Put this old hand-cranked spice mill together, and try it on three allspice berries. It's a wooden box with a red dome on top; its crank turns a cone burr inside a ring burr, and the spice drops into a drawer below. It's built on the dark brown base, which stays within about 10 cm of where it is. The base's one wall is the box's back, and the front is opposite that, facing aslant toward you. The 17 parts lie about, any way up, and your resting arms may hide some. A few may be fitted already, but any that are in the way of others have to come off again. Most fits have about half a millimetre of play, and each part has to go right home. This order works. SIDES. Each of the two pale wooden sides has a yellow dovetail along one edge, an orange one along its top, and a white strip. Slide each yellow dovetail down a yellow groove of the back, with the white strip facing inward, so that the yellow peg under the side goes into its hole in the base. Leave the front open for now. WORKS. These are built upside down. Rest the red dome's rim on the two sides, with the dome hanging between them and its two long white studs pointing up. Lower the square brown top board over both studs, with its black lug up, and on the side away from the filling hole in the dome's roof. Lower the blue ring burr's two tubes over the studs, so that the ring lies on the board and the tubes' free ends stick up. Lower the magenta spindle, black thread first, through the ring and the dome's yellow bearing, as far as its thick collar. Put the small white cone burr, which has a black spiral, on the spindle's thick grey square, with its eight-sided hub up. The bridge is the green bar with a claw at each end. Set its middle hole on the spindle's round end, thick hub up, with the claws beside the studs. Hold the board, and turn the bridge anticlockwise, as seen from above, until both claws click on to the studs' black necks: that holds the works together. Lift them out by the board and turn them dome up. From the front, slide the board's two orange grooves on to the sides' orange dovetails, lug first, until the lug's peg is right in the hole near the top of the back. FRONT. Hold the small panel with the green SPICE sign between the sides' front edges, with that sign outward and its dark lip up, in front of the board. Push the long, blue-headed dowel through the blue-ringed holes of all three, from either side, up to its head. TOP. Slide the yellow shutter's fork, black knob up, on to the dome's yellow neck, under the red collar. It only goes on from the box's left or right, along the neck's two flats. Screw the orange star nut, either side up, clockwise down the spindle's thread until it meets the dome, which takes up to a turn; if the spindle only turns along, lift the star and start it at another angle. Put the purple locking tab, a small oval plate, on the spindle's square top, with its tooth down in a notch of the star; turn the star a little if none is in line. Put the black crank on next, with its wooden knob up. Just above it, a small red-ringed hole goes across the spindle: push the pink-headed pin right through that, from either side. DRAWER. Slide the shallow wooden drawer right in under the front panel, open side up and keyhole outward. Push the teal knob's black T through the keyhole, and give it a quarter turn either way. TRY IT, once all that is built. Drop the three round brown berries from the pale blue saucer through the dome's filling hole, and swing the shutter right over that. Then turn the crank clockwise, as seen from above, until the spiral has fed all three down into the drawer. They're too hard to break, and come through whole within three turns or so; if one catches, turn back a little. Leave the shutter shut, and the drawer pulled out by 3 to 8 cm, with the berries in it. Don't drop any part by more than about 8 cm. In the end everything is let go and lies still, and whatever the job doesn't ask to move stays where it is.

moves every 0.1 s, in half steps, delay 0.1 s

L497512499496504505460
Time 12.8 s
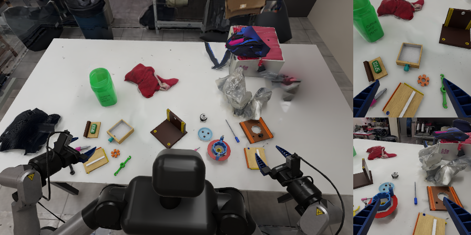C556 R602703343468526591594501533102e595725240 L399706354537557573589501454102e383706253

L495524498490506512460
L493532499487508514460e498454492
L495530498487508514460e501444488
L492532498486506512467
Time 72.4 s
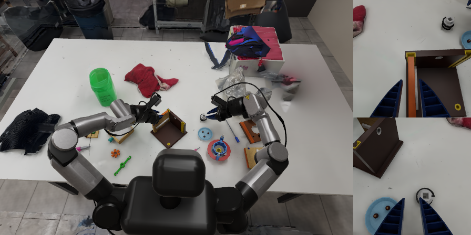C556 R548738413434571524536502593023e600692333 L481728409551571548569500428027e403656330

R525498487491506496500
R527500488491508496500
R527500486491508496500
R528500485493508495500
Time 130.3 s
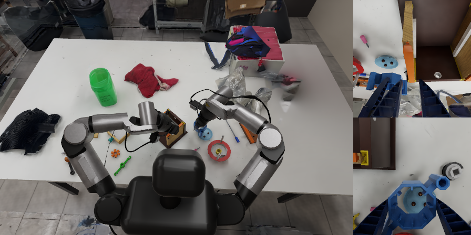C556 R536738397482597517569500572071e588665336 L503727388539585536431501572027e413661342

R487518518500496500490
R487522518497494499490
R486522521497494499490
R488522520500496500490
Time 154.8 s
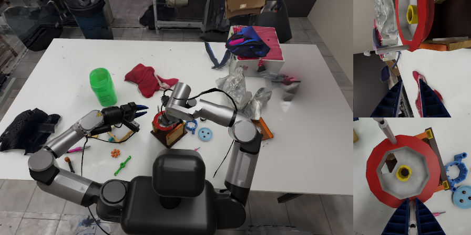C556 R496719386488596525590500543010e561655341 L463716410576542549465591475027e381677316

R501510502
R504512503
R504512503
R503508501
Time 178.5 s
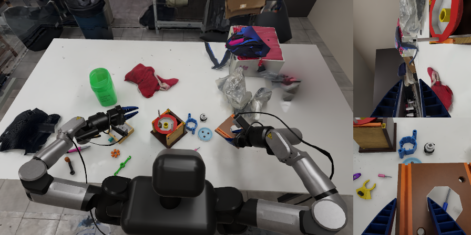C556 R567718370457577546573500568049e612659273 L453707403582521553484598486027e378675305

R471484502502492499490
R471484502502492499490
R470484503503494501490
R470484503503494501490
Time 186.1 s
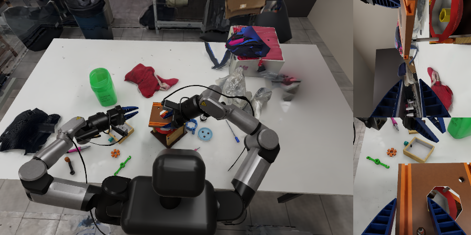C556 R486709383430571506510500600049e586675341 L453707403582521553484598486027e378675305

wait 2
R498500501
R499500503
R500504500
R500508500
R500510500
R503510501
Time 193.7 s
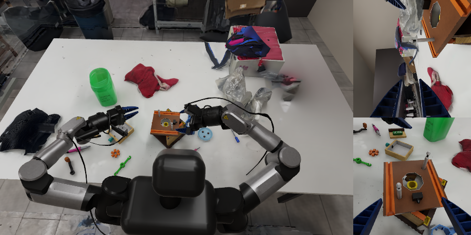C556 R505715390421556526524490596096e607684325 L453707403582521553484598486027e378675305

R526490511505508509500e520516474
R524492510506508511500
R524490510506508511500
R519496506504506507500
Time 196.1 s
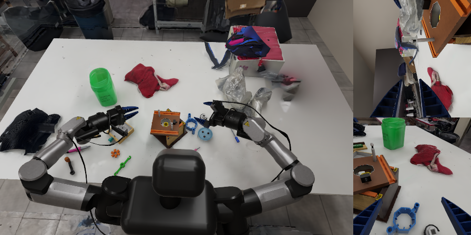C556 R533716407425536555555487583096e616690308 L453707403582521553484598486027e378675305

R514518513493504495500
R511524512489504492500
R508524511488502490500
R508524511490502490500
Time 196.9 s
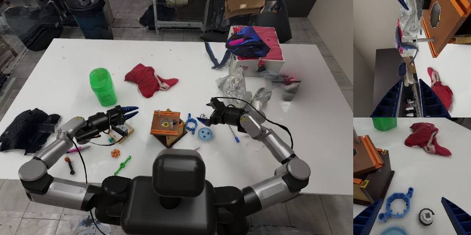C556 R538725411434553553557491581096e614689314 L453707403582521553484598486027e378675305

R493522504489500488500
R489522501490500490500
R488526499487500489500
R486526499484500488500
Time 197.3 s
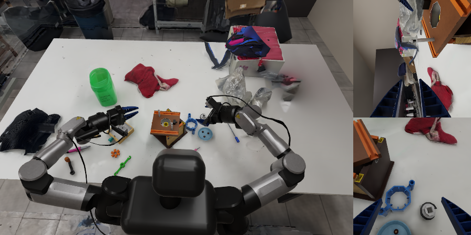C556 R537730412439562549557492582096e611688319 L453707403582521553484598486027e378675305

R486522499487500489500
R484520499489498488500
R485522497489498488500e477508530
R483520498491500491500e478510527
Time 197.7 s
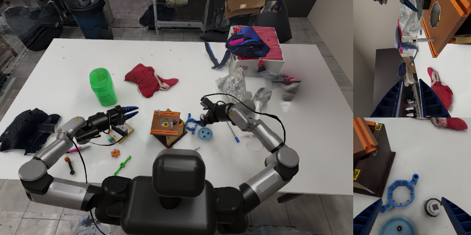C556 R535736412446573542556495582096e606688326 L453707403582521553484598486027e378675305

R483516498492500493500
R487514498492500493500
R489514497492500493500
R489514497493500495500
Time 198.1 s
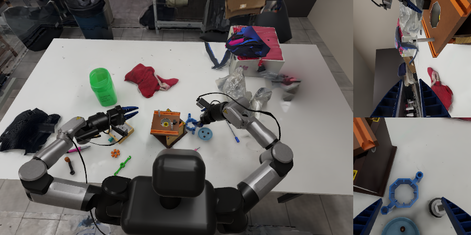C556 R533739411450578537556497582096e602689330 L453707403582521553484598486027e378675305

R489512497494500494500
R492510498494500494500
R492508498495498496500
R492508498496500497500
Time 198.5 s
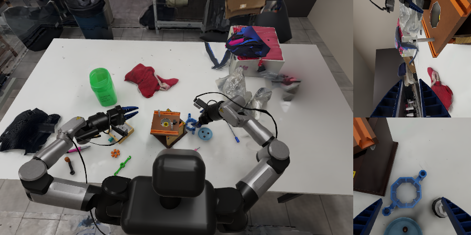C556 R531741411453581534556498583096e600688333 L453707403582521553484598486027e378675305

R492510498495500496500
R492510498495500496500
R492508498496500497500
R494508497496500497500
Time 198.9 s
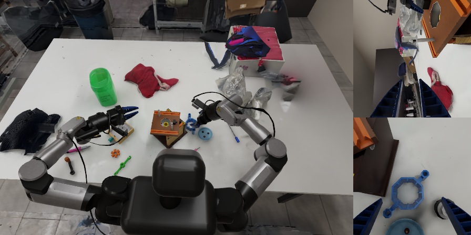C556 R530743411455583532556498583096e598688335 L453707403582521553484598486027e378675305

R494510497495500496500
R494510497495500496500
R494508497495498496500
R495508498
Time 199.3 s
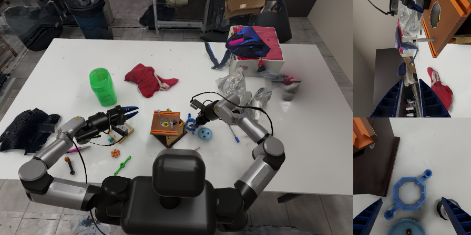C556 R529745410457585530556499583096e596689336 L453707403582521553484598486027e378675305

R493508499496500497500
R495506498
R496502497
hold
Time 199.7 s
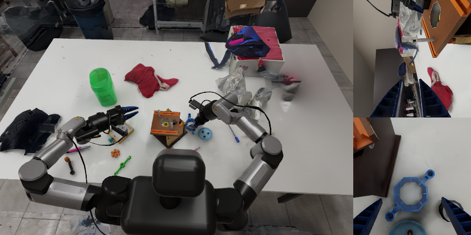C556 R528746410458586528556500583096e594689338 L453707403582521553484598486027e378675305

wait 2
R497512499
R496520502
R494524501
R494522501
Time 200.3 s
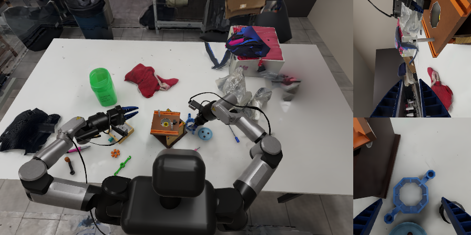C556 R528748410459586528556500583096e594689338 L453707403582521553484598486027e378675305

R496520500
R496518502
R498518501
R496516500
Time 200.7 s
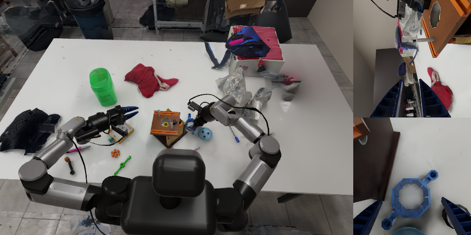C556 R527751411459587528556500583096e594691338 L453707403582521553484598486027e378675305

R497514499
R497512499
R496512502
R496512502
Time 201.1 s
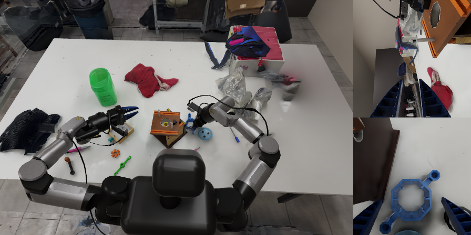C556 R526753411459587528556500583096e593692339 L453707403582521553484598486027e378675305

R496510502
R496512502
R496512502
R497512499
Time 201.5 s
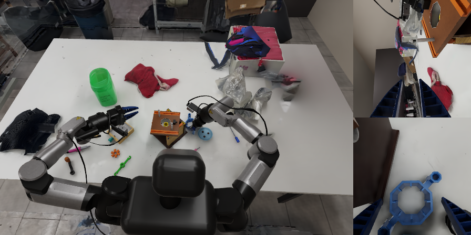C556 R526755411459587528556500583096e592693339 L453707403582521553484598486027e378675305

R496512502
R496512500
R496512500
R498510501
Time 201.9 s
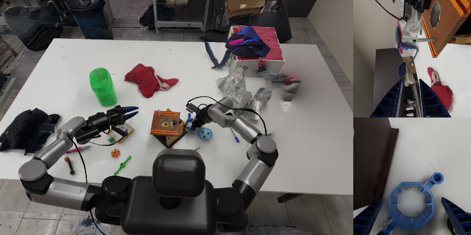C556 R525756412459587528556500583096e592694339 L453707403582521553484598486027e378675305

R498508501
R500504500
R499504498500500500460
R499504498500500500460
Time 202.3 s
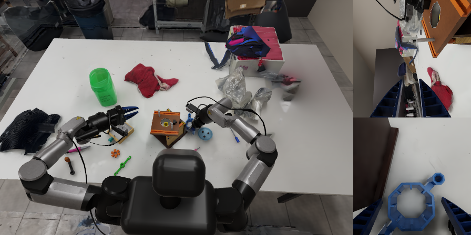C556 R525757412459587528556500583090e592694340 L453707403582521553484598486027e378675305

R499502498500500500460
R500502500500500500460
R500502500500500500460
R500502500500500500460
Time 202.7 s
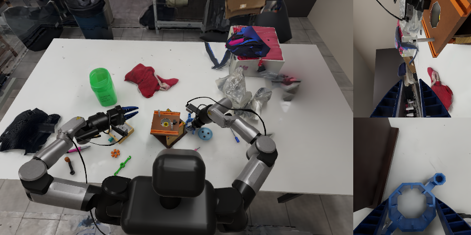C556 R525757412459586528556500583071e592694340 L453707403582521553484598486027e378675305

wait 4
R505474502
R508448502500498500490
R517418511502492499490
R525404516503486501490
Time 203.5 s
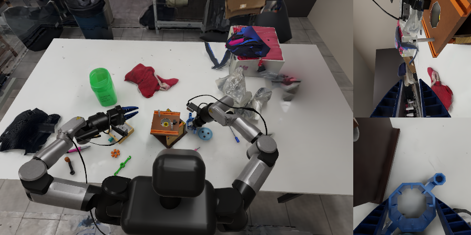C556 R526753411459587526554500584071e591691340 L453707403582521553484598486027e378675305

R517396516503484501490
R505394509502480499490
R473392496503478501490
R453396489502478504490
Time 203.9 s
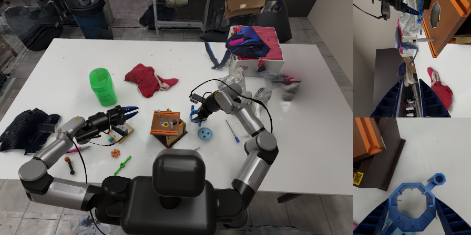C556 R529734412457588520543500590071e587683342 L453707403582521553484598486027e378675305

R435402480501478502490
R430408478503480501490e447436510
R421416474504480503490e447430503
R425426474504482500490
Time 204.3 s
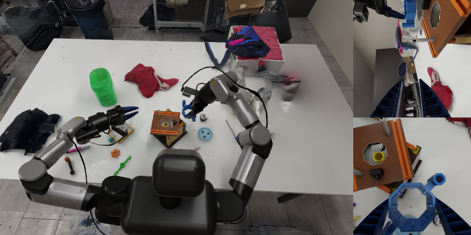C556 R517716407453587513528501596071e578674345 L453707403582521553484598486027e378675305

R442450481502486499490
R461472487502492499490e470466495
R476484493502496499490
R475482491502494499490
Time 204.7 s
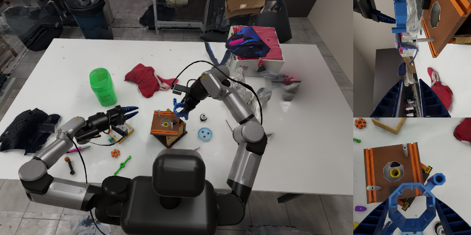C556 R507708404452587510521500598071e570665344 L453707403582521553484598486027e378675305

R472482490500494500490
R471482488501494502490
R471482488501494502490
R479486491e487480493
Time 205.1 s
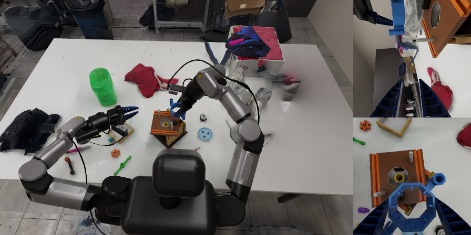C556 R502706402452587509518500598071e567664345 L453707403582521553484598486027e378675305

R476488490501496502490e487480493
R481492494502498499490
R475492491502496499490
R475492491503494501490
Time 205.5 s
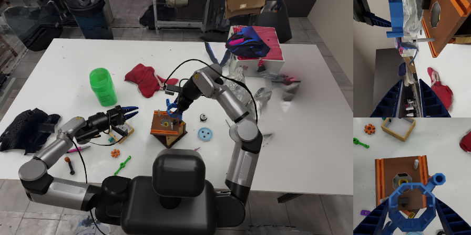C556 R498705400451587507515500599071e565661344 L453707403582521553484598486027e378675305

R477490492
R479492491
R476490490500496500490
R479490491
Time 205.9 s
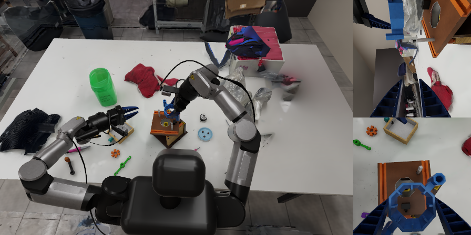C556 R494705399452587507513500599071e563661344 L453707403582521553484598486027e378675305

R481490494501496502490
R486492494
R488492495
R488494495
